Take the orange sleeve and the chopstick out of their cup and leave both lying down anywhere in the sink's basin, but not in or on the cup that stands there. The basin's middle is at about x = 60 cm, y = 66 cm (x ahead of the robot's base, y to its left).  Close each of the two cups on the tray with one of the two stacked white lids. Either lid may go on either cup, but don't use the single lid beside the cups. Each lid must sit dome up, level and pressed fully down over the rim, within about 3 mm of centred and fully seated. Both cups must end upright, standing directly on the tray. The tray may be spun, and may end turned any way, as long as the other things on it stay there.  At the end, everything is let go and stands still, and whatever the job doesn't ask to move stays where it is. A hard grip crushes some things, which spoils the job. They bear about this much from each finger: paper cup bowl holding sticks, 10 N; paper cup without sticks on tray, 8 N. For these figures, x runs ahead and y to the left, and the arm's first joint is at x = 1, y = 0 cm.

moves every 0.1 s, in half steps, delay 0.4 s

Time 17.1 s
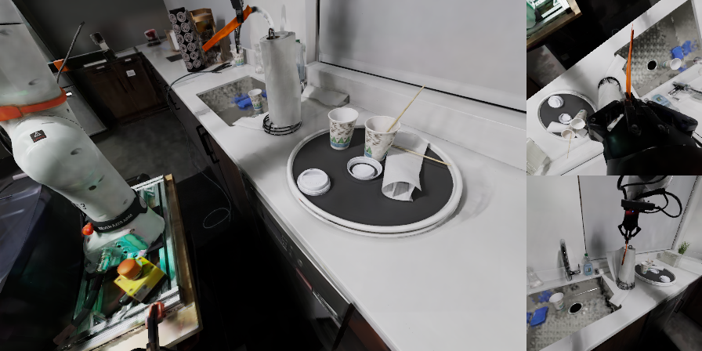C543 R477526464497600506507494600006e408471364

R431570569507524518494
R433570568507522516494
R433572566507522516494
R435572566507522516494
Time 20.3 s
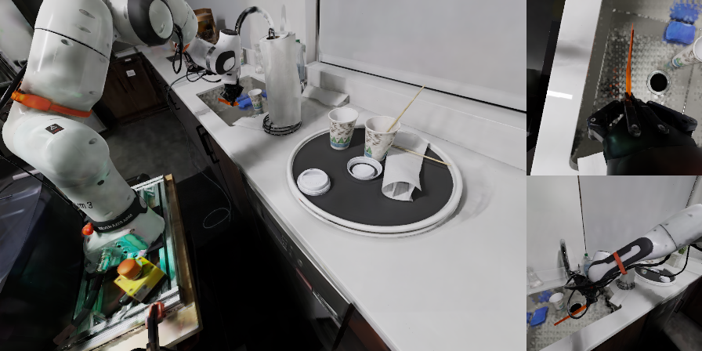C543 R440620519477594525575501566006e419507402

R503586532506496502494
R503576532506496502494
R503566530506496502494
R501554528506496500494
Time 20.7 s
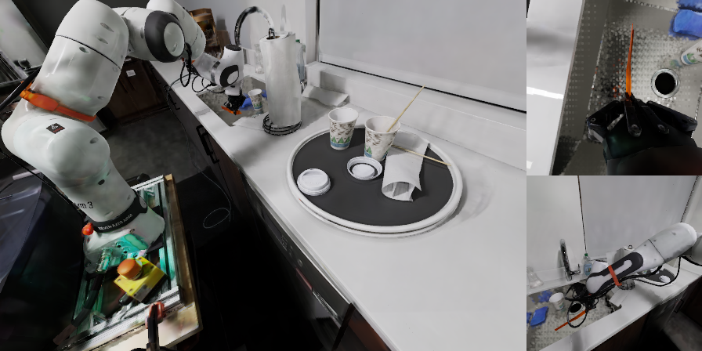C543 R441634522477594525575501566006e420517407

R499538524506496500494
R497530522506496500494
R497526518
R497524516
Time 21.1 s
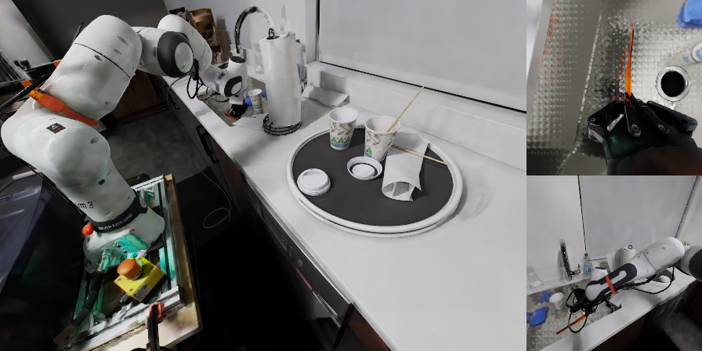C543 R442646523477594525575501566006e421527410

R497524514
R497524514
R497524514
R498522512
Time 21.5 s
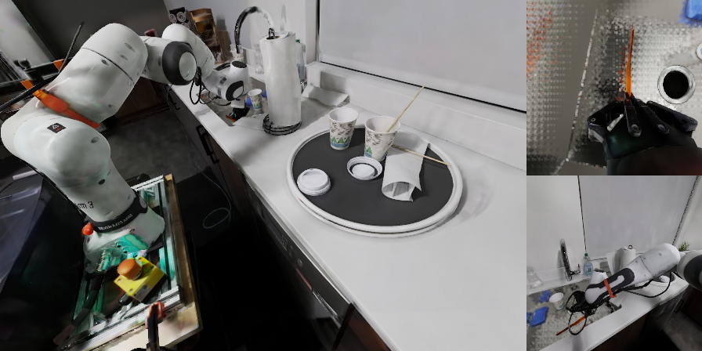C543 R442650525477594525575501566006e421532411

R496516512
R496512510
R494506510
R494504508
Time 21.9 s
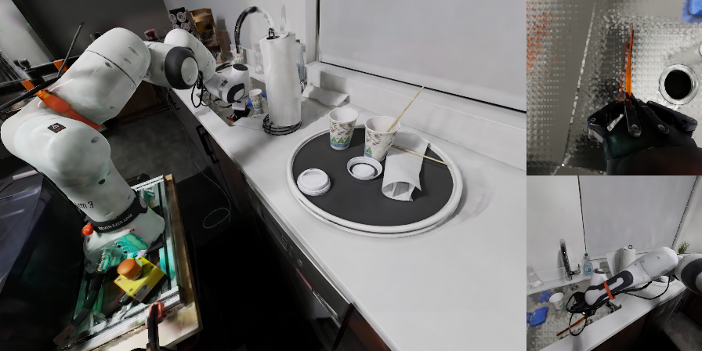C543 R443653526477594526575501566006e421536412

R494504508
R494504506
R494504506
R494502504
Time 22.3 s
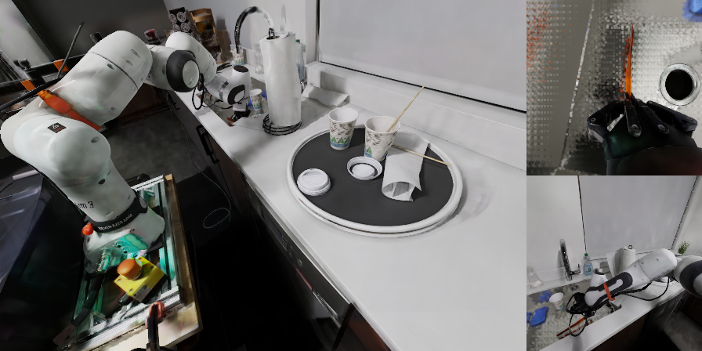C543 R443654526477594526575500566006e421537412

R496500504
hold
hold
hold
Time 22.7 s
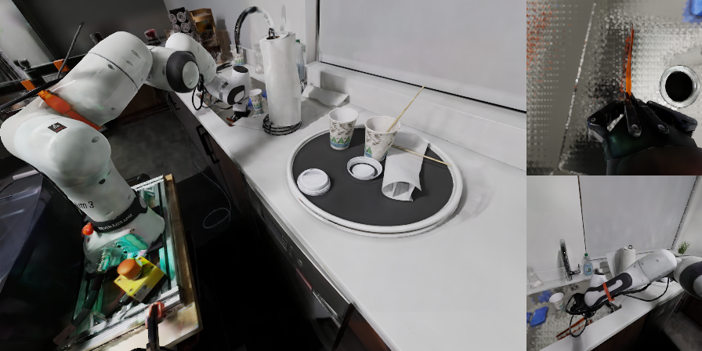C543 R442655527477594526574500567006e421538412

hold
hold
hold
R500492498498500500529
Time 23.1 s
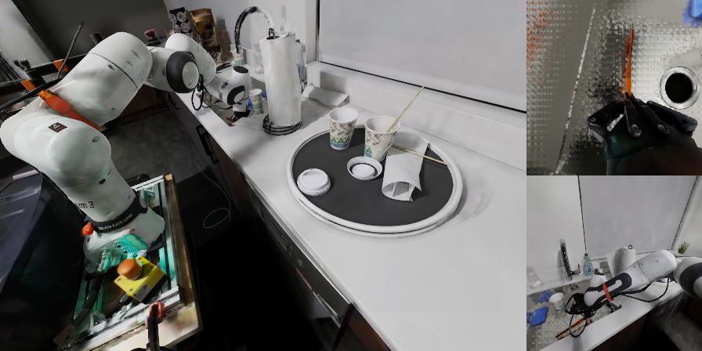C543 R442655527476593527574500567006e420538412

R500484498498500500529
R498464494498500500532
R494444490498500502524
R491406480498500502523
R485374467496500502514
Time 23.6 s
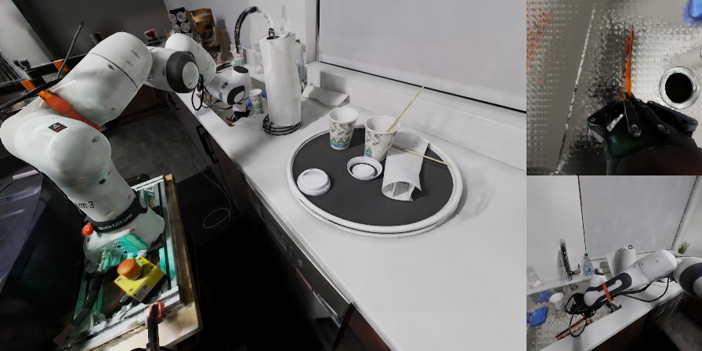C543 R442655527476593527574500567007e420538412

R480346451494500502516
R476330437492500502510
R479370433490500504519
R477372423488502504511
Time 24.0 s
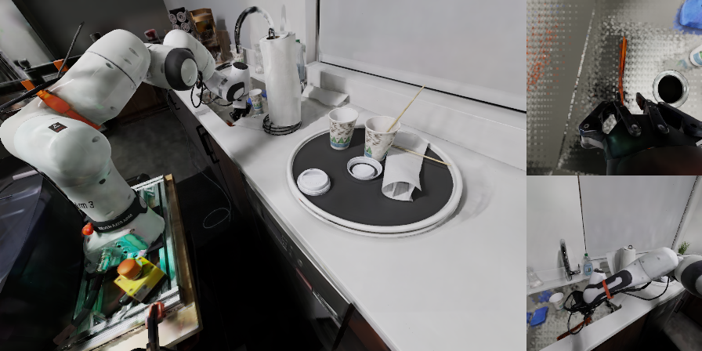C543 R443649529477593529574498567045e420534412

R479370419488502504509
R481356413490504504511
R483340407490504506511
R485378415490504506519
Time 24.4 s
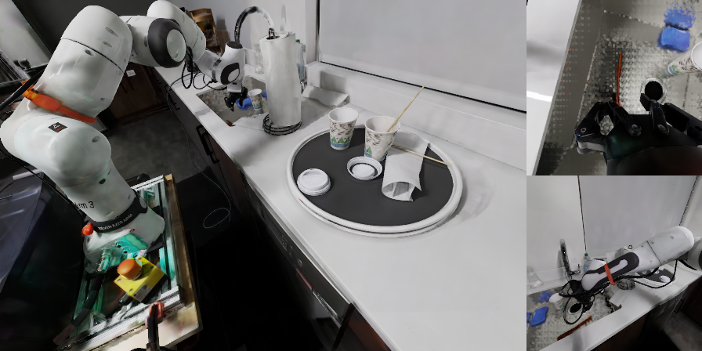C543 R442627529477592531573496568063e419518408

R491380408488502504514
R496380402488502500506
R502368394488496494500
R508356386486490487500
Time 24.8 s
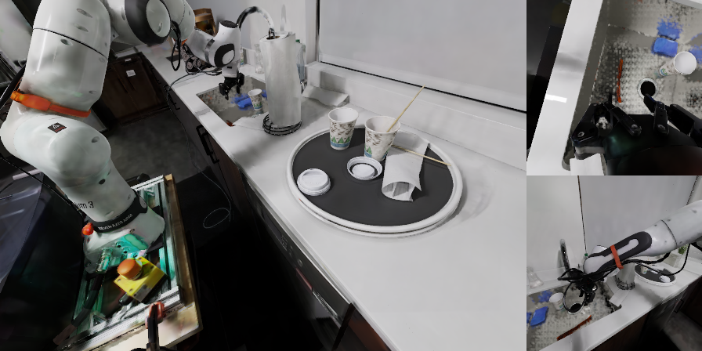C543 R441608525477592531573496568077e417504402

R504392402486492489500
R510396394487488485500
R518400389485484483500
R531392375485480479500
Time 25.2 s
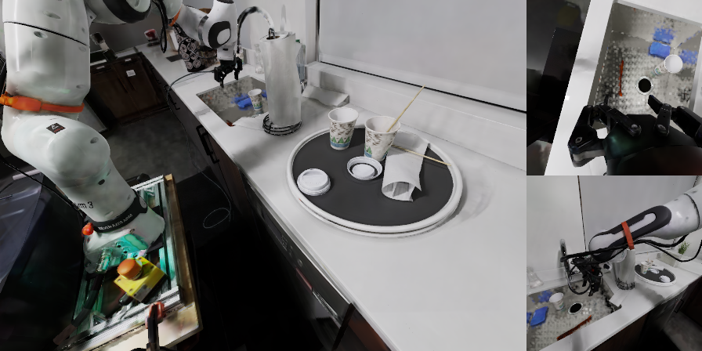C543 R443590517477593529572496569088e414492394

R539380367485480477500
R528412389487486481500
R528412387487486481500
R532412383487484481500
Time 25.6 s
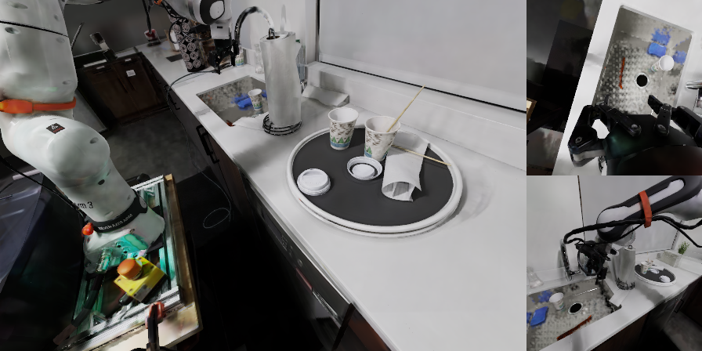C543 R445573509481595526568494573088e411483385

R543404374487482479500
R551392364487480477500
R536422387489486484500
R538426383487486481500
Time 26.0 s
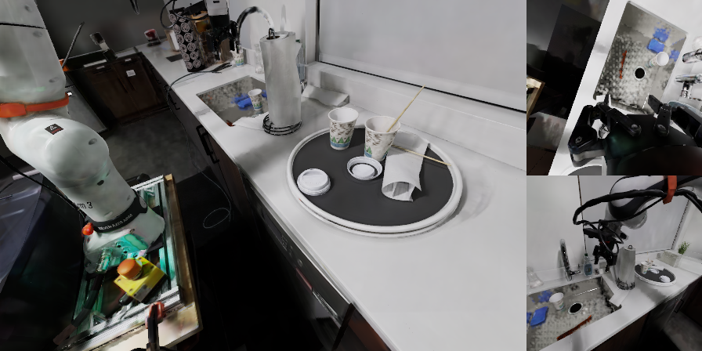C543 R451556497487597522562491578088e407476376

R543430380487484479500
R557426364485482477500
R568420352485480475500
R565432358485482475500
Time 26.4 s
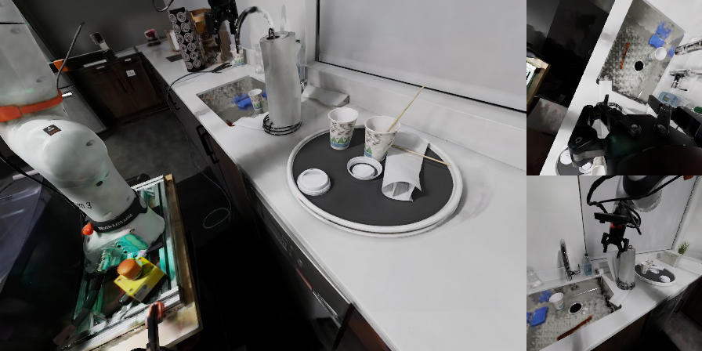C543 R458541485493598519555488583088e404471367

R559448370487482477500
R551464382487484479500
R534482405487488483500
R536488405487488483500
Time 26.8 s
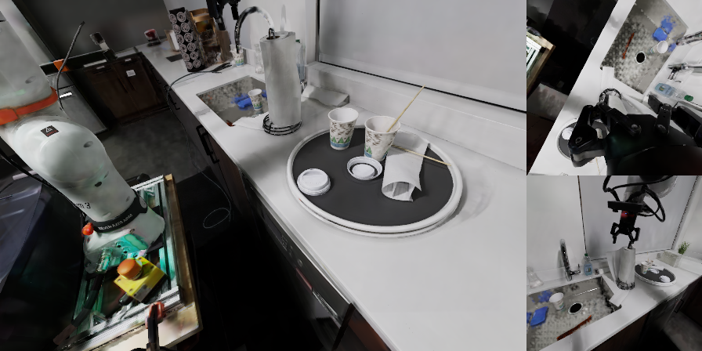C543 R467529471500599516546485587088e401468360

R540492403487488483500
R550490394485486481500
R537494411487490485500
R539498411489490484500
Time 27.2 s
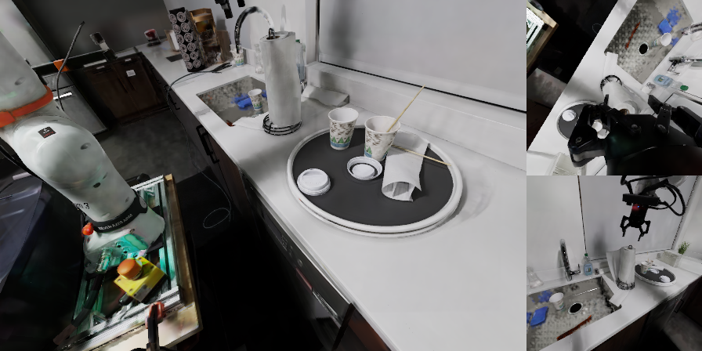C543 R476521459507599515538484591088e399466354

R543504410489488482500
R554506402489486480500
R562510398489486480500
R566512398491486478500
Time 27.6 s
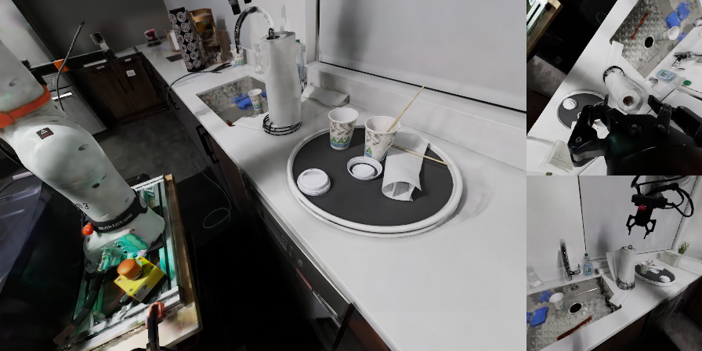C543 R483519450512599512532484593088e397465350

R566514402491486478500
R566518406491486478500
R566520408491486480500
R565520412491486480500
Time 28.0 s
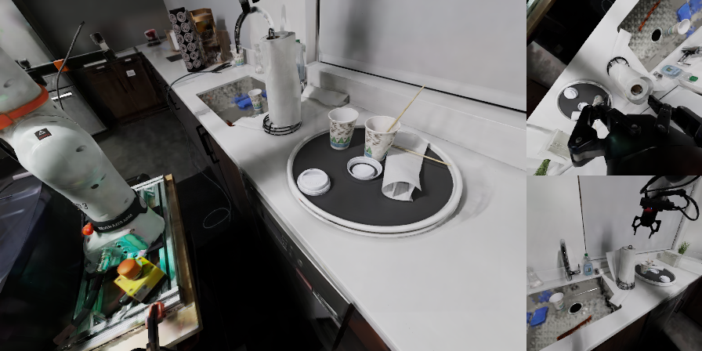C543 R490519441516598510526485595088e396465347

R567522414491486480500
R567524416489486480500
R567526418489486480500
R567528420489486482500
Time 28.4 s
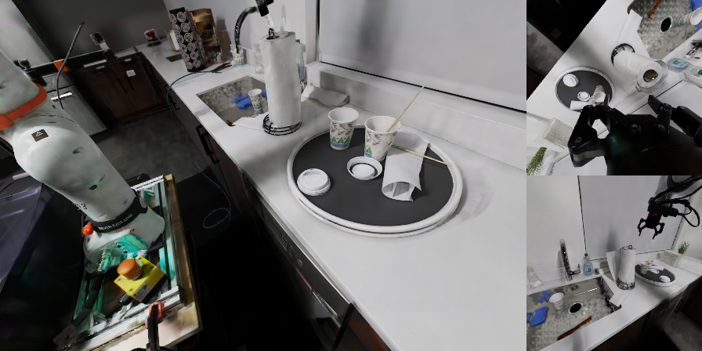C543 R502521429524597510518485597088e395464344

R569530423491486482500
R571530427491486482500
R575534429489486482500
R577538433489486484500
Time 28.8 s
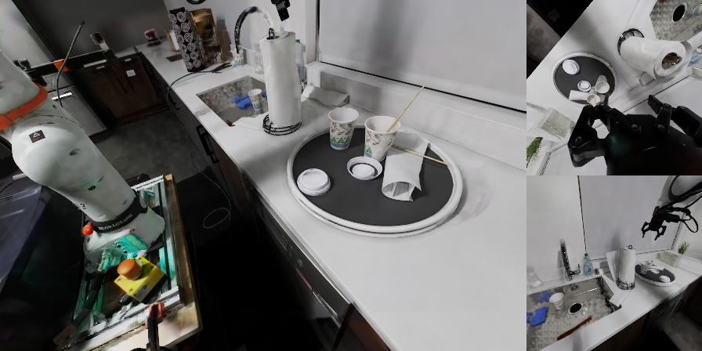C543 R513524419530595510511486598088e396464342

R576540437489486484500
R578542439489486484500
R578542443489486484500
R578542445491486486500
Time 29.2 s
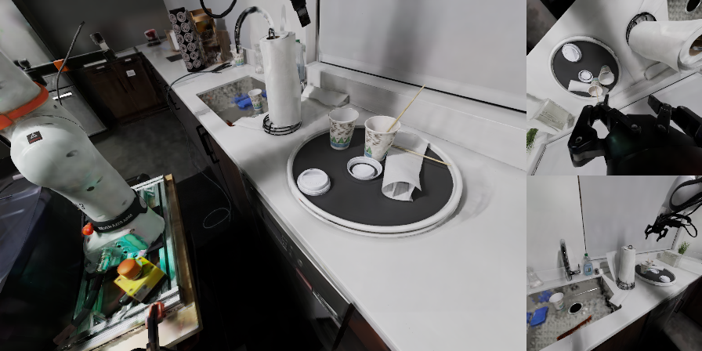C543 R523527411535593511506487599088e397464341

R576544447491486486500
R578544447493486486500
R576542451493486486500
R578542451493486486500
